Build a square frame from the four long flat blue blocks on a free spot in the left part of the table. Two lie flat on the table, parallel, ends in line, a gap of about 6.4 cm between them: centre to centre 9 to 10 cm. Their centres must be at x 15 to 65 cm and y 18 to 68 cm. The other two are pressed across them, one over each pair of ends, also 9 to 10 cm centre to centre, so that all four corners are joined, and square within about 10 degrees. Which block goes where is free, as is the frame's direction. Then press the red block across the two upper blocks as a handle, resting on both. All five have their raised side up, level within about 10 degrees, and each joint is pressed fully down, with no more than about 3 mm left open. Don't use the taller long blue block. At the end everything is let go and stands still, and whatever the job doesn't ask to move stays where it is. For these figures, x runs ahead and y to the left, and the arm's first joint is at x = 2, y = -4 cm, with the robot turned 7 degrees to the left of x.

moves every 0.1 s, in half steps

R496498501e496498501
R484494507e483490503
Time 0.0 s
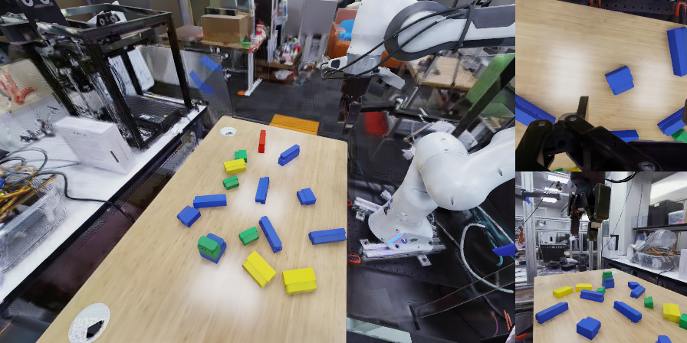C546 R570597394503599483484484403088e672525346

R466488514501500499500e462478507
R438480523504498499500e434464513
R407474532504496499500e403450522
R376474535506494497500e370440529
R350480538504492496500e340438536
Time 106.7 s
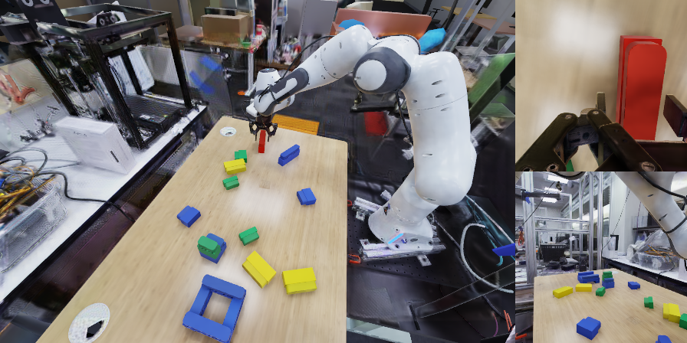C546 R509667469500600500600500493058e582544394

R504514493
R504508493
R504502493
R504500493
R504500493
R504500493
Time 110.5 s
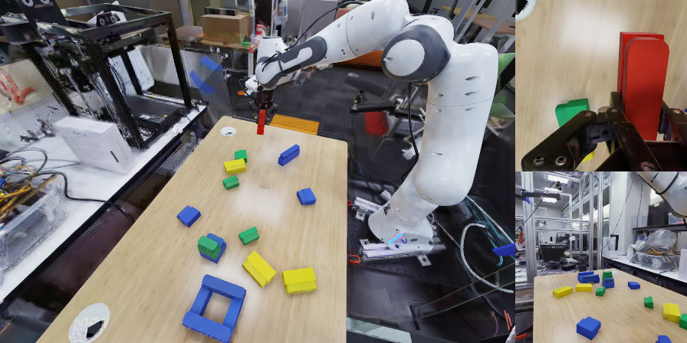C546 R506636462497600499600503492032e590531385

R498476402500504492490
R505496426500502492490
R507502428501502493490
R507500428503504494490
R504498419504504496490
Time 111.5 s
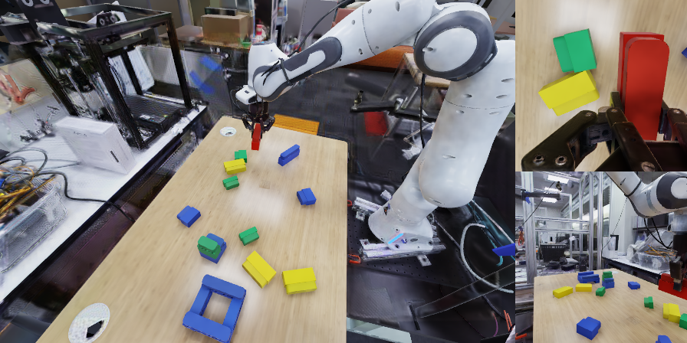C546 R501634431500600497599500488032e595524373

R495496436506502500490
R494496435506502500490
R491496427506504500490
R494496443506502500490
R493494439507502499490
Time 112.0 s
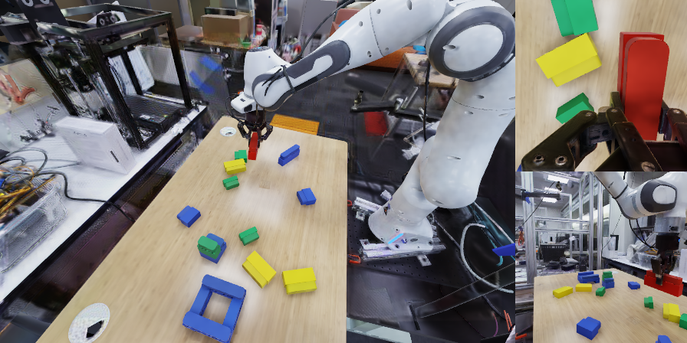C546 R498635416500600497599499487032e597522368

R492494436508504500490
R488494427507504501490
R491494443507502501490
R491494441506502500490
R491494438506504500490
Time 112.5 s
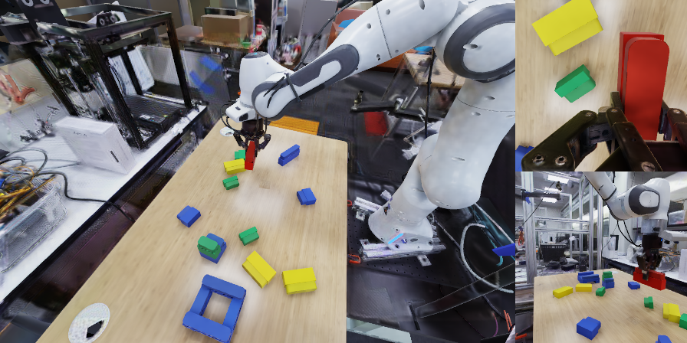C546 R496634402500600497599499485032e598520364

R488496429507504501490
R490496445507502501490
R488496441507502501490
R488494438507502501490
R485494429507504501490
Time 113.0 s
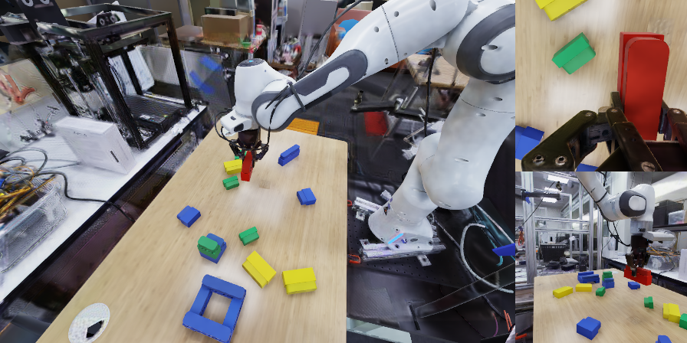C546 R493635388501600497599499483032e599520361

R487494445507502501490
R485494444507502501490
R484494439507504501490
R481496431507504501490
R485496446507502501490
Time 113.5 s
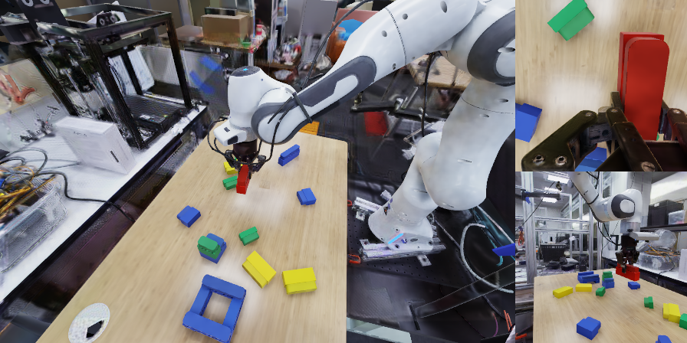C546 R491634373501600497598499481032e599520358

R484496442506502503490
R481496439506504503490
R478496431506504503490
R480496446506502503490
R478496442506502503490
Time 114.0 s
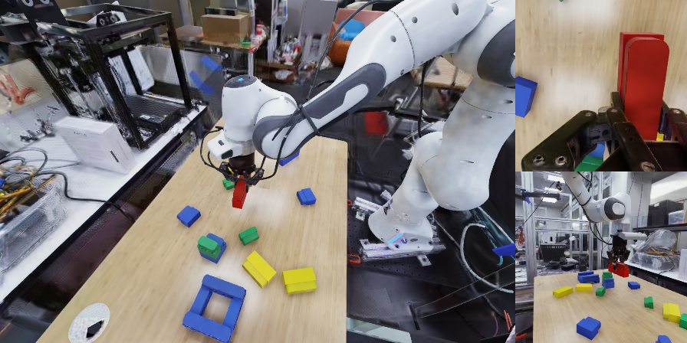C546 R489634360501600497598499479032e598519356

R474496438506502503490
R470496428506504503490
R470496445506502503490
R466498441506502503490
R460500438504504501490
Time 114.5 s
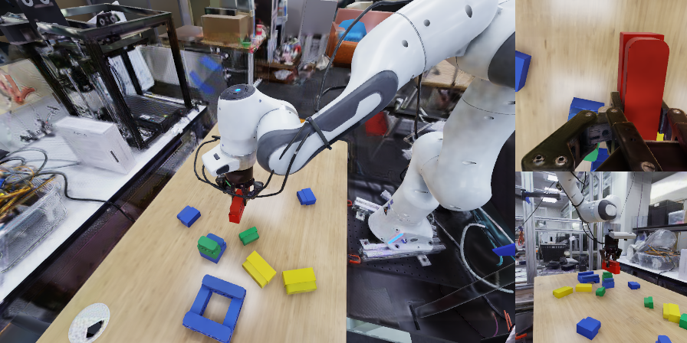C546 R488633345500600498597499478032e598520353

R457502427504504501490
R460504444
R460504438
R460504435506504500490
R457502424506504500490
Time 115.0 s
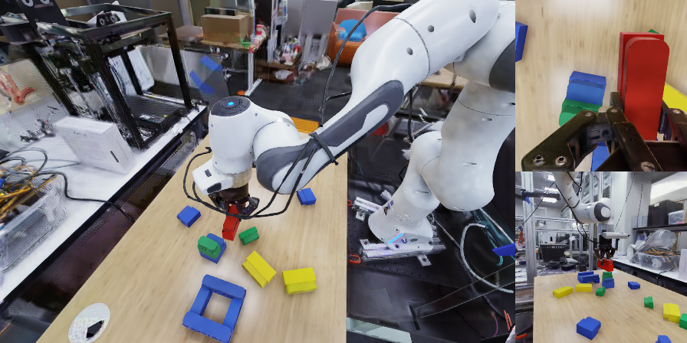C546 R485633331499600498597500476032e595521351

R461502439
R461502437
R461502437503504497490
R460502427504504496490
R466502444504504496490
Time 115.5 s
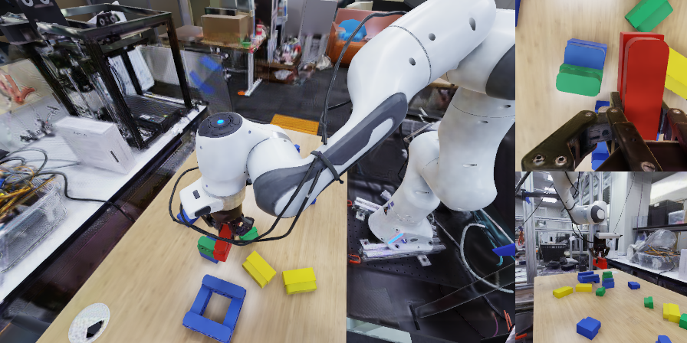C546 R482633316498600498597501474032e590523348

R464504437506504497490
R464504434506504497490
R461504422506504497490
R466502441506502497490
R463504438506504497490
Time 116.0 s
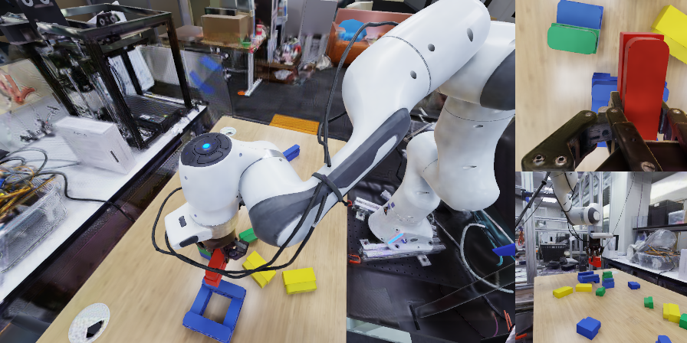C546 R479633302499600498596501472032e585527344

R461506434506504497490
R460506424506504497490
R463506441506504497490
R464528445506504497490
R463548449504504499490
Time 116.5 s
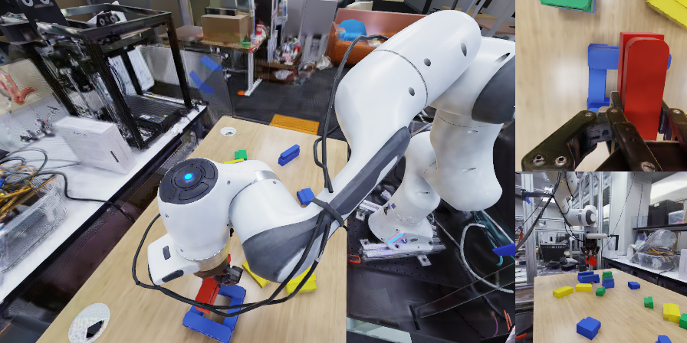C546 R477634289499600498596501471032e581530341

R464560451504504499490
R466552463
R465552479
R465550493
R466550503
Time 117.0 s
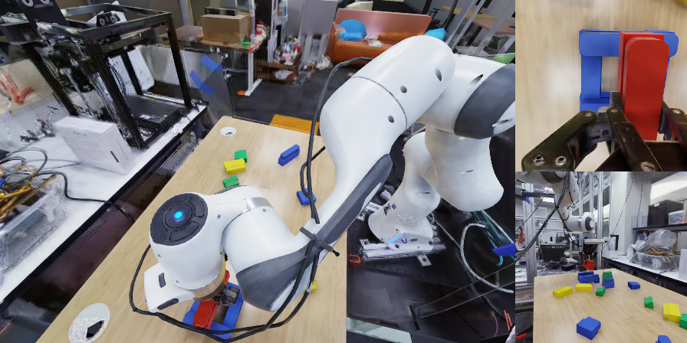C546 R476644282501600498595498470032e575536337

R469546506
R469542506
R472534506
R472530509504502504490
R472528509504502504490
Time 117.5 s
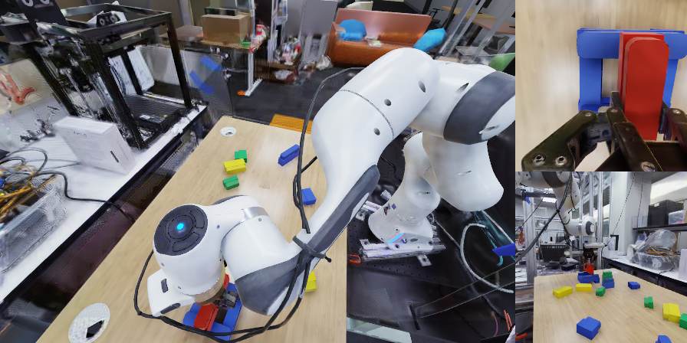C546 R476650282502600498595498470032e572539337

R472528509504502504490
R473528507504500504490
R473524507504500504490
R473518507504500504490
R473512507504500504490
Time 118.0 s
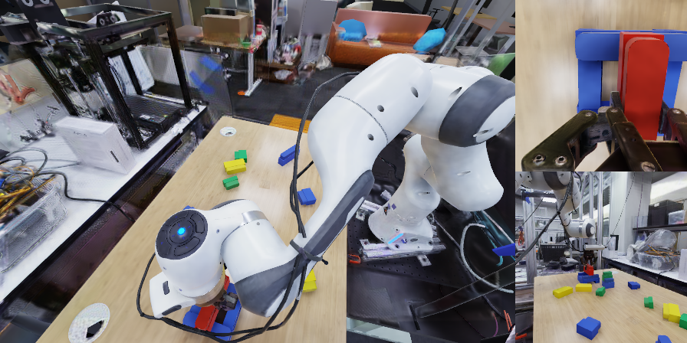C546 R476652282502600498595497470032e571540337

R472510509506500506490
R472508509506500506490
R473508507504500504490
R477508506
R483508503
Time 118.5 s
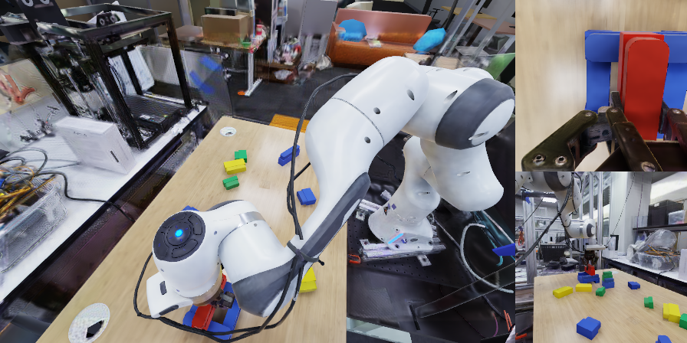C546 R473653283500600500595500470032e570541337

R490506501
hold
hold
R503496500
R504496501
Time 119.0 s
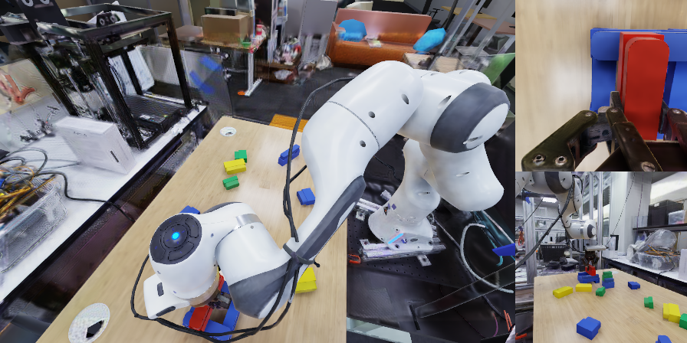C546 R472654283500600500595500470032e569542336

R506496503
R506498503
R504498504
R506498503
R506498503
R506498503
R506498503
R506498503
R506498503
R506498503
R506498503
R506498503
R506496503
R503496503
R503498503
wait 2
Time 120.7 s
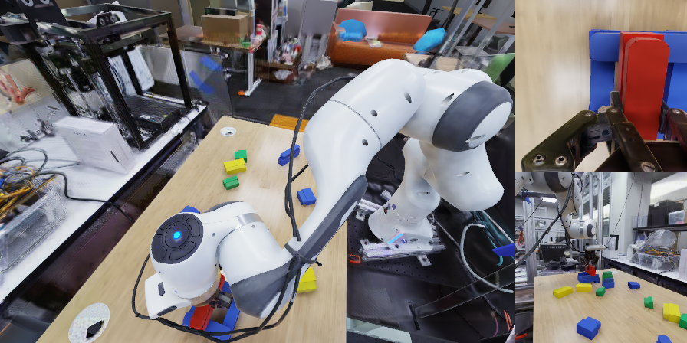C546 R472653283500600500595500470032e570542336

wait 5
R499504499
R497506497
R497508497
R497512497
R497514497
R496516496
R494520494
R494526494
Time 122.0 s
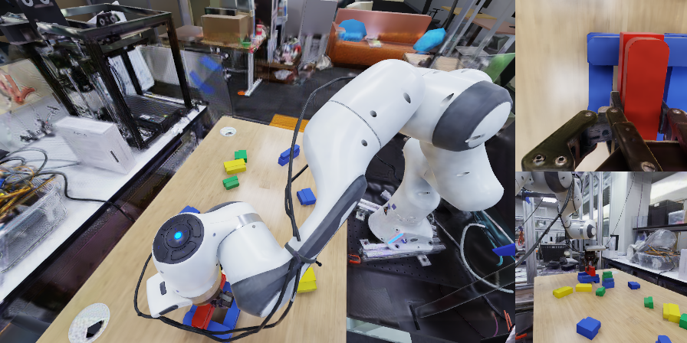C546 R473654284501600501595500470032e570542336

R491524494
R490528493
R490534493
R491534492
R491540492
R491546492
R491546492
R491546492
R493544490
R493542490
R493542490
R493542490
R493542490
R493542490
R493542490
R494514492
R496486493
R496486493
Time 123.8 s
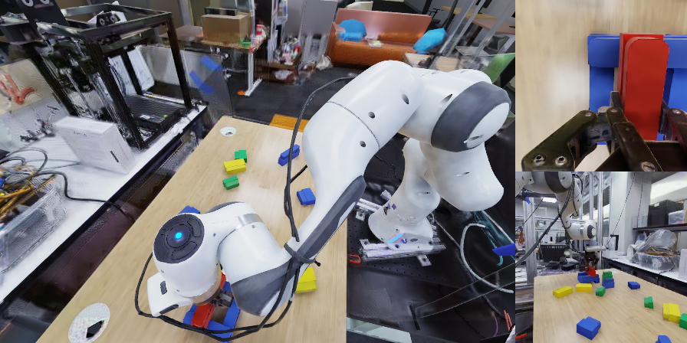C546 R473655284500600501595500469032e570542336

R496488493
R497490494
R499496493
R499498493
R499500493
R499500493
R499500493
R499500493
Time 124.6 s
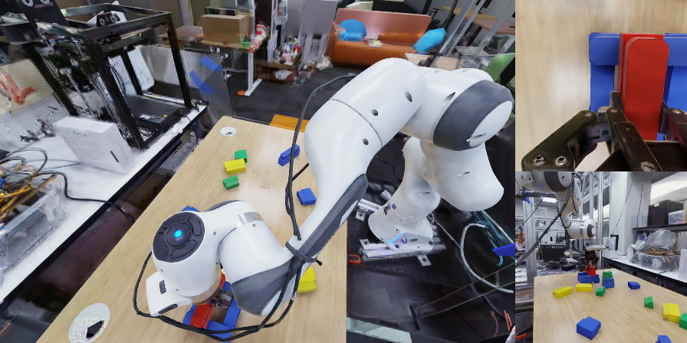C546 R473653284500600501595500469032e570541336

R497500494
R497500497
R496500499
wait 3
R499504499
R499504499
R499504499
R499504499
hold
hold
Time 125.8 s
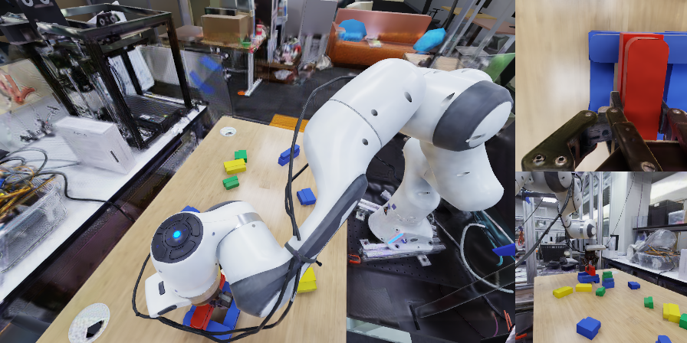C546 R472653283500600500595500470032e570542336

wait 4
R499502499
R497504500
R497508500
R497510500
R497512500
R497512500
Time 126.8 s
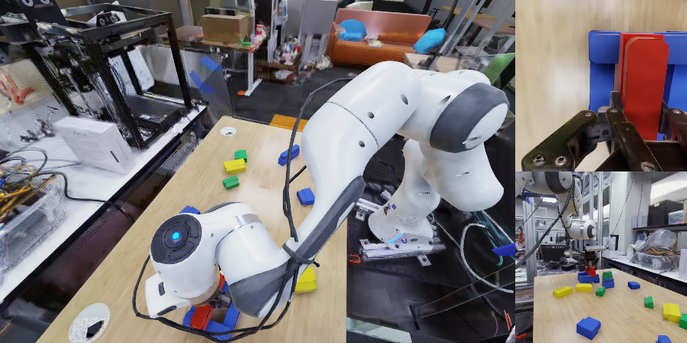C546 R472655283501600500595499470032e569542336

R497516500
R496518499
R497516500
R497522500
R499528499
R499528499
R499534499
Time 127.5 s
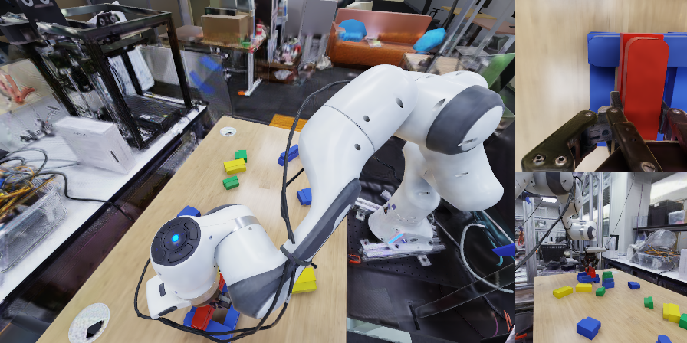C546 R473657283502600500595498469032e568543336

R496530499
R493522499
R493514499500500506490
R492514500500500506490
R492514500500500506490
R492514500500500506490
R492514500500500506490
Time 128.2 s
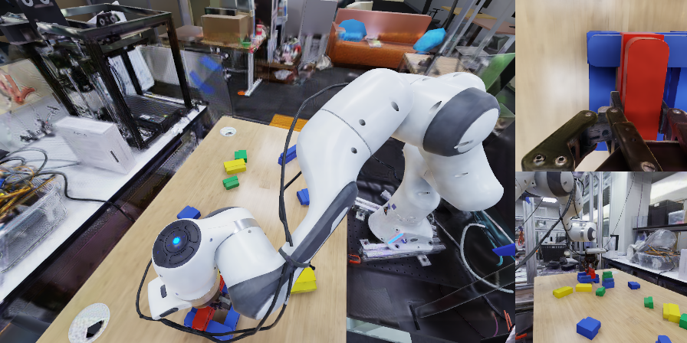C546 R473659283502600500595498469032e568544336

R494514500
R494514500
R497514503
R500514506
R500514506
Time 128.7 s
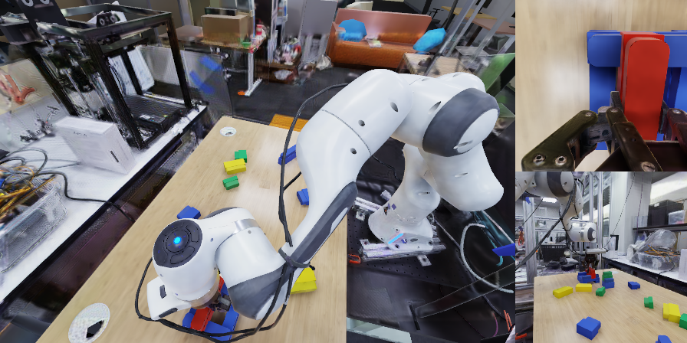C546 R472659282501600499595499469032e567544336

R500514506
R500514506503500503526
R500514506503500503526
R503514506503500503526
R501508507504500501518
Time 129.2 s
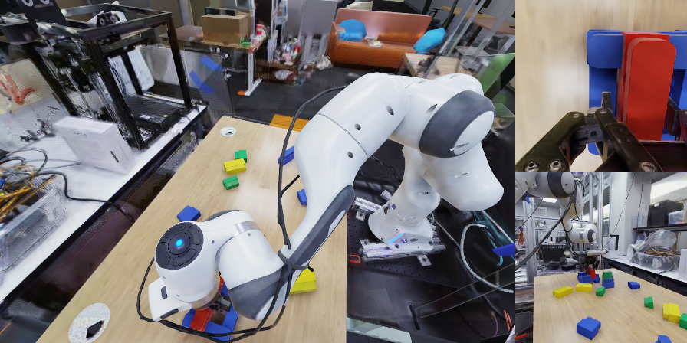C546 R472661282500600499595499470048e567545336

R501496507504500501510
R501488504
R501484501
R503484500
R503486503
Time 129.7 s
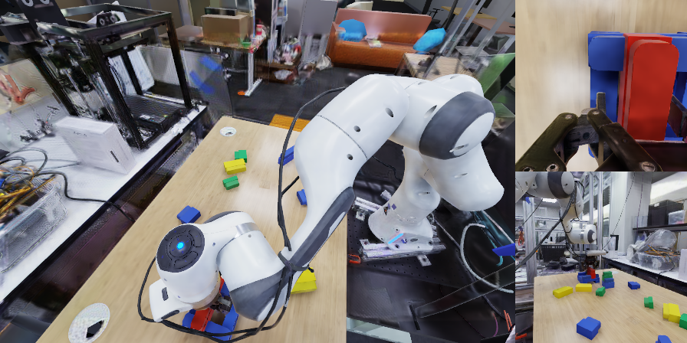C546 R471661283500600500595500470058e567545336

R504490504
R506496506
R507500504
R507502504
R509454503500500497514
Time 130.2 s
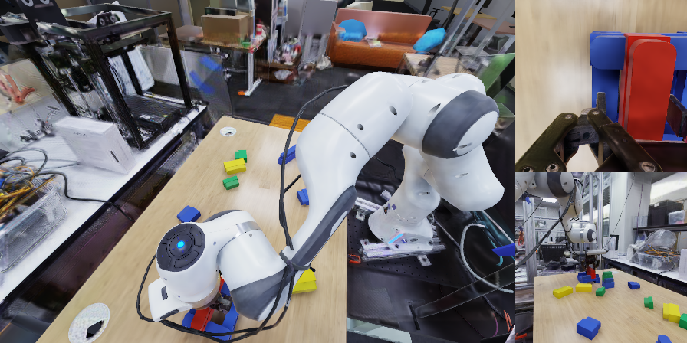C546 R471660283499600500595501470060e568544336

R506404503500500497514
R504358501499500499527
R506330497499500499518
R506372491497500497515
R506426489496498496509
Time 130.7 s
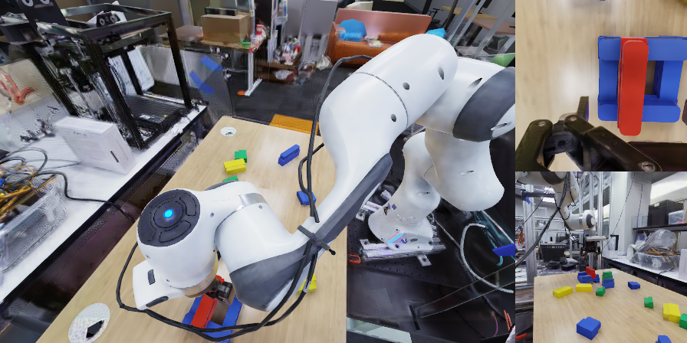C546 R471639285497600503595504469087e575537337

R504478487494498494500
R501508487493498493500
R500514486493498493500
R498512484491498494500
R497510486493496496500
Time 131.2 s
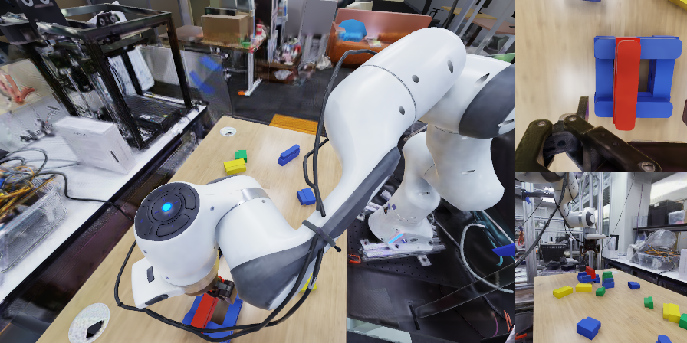C546 R473636284499600502595502469088e576535337

R493504490494498497500
R490500493
R491496494
R494496497
hold
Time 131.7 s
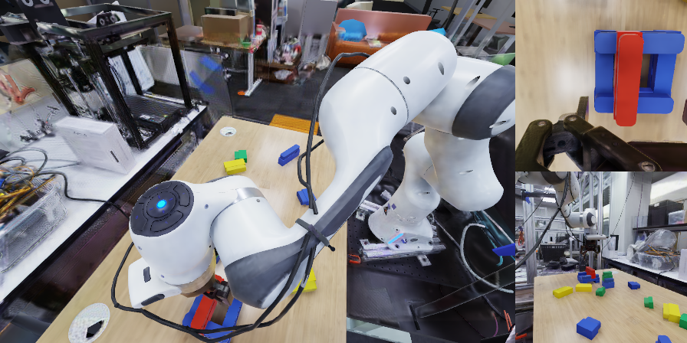C546 R472636283499600500595501469088e574537337

hold
hold
hold
hold
hold
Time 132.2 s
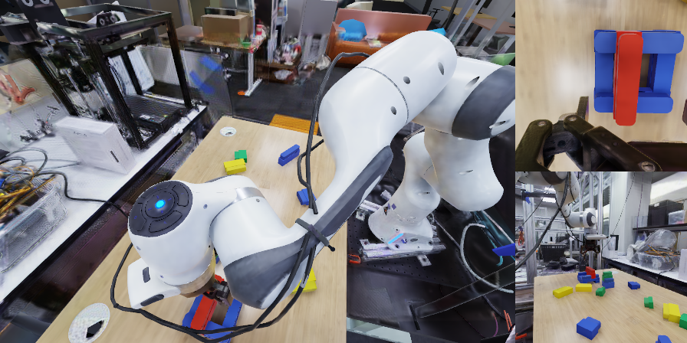C546 R472636283500600500595500469088e574537337

hold
hold
hold
hold
hold
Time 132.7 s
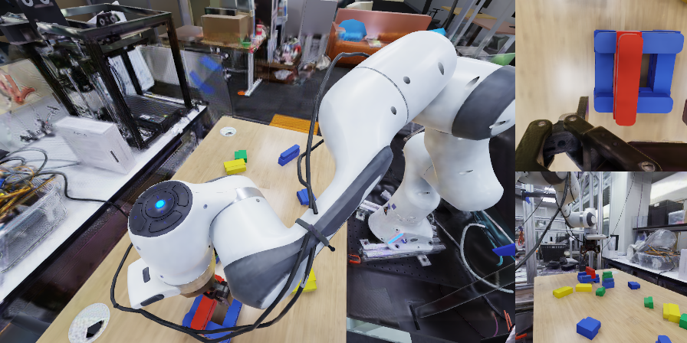C546 R472636283500600500595500469088e574537337

hold
hold
hold
hold
hold
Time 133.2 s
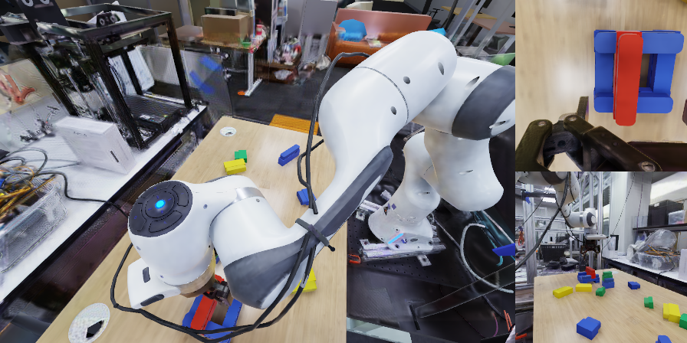C546 R472636283500600500595500469088e574537337

done
